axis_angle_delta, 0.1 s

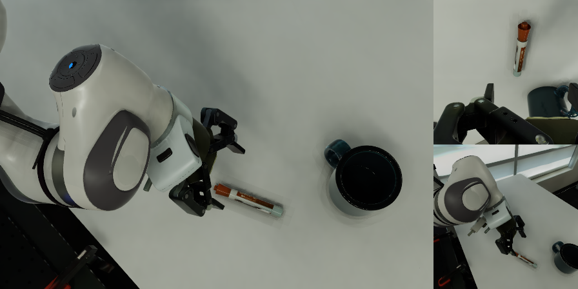R 444 -186 108, 24 -49 -84, 90 44 0, 87. Camera 289 -318 1002, 19 20 -96, 72 -70 0

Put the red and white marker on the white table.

position: 0.0 0.2 0.5; rotation: -0.82 -0.48 0.31 0.6; gripper: 8.7
